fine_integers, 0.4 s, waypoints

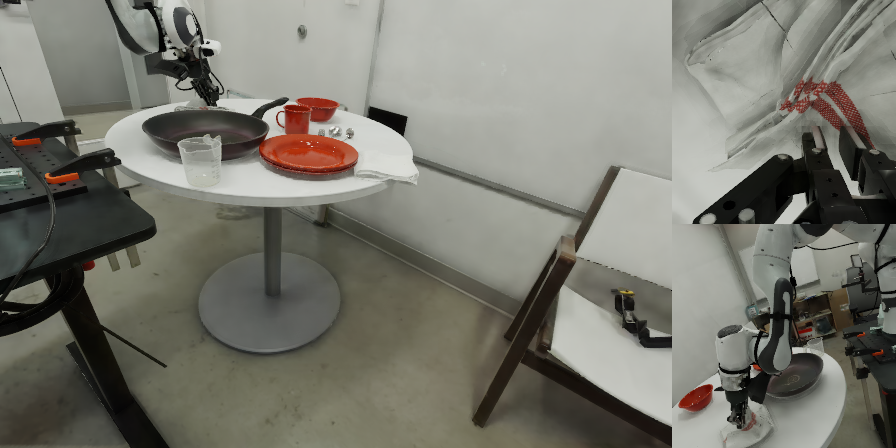R 658 287 30, 31 1 -95, 0 100 1, 18. Camera 24 -753 328, 68 50 -53, 64 -76 10
65802,28673,3013,44,28243,90,1822

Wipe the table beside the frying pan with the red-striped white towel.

74020,28548,1839,47,27308,39,1745
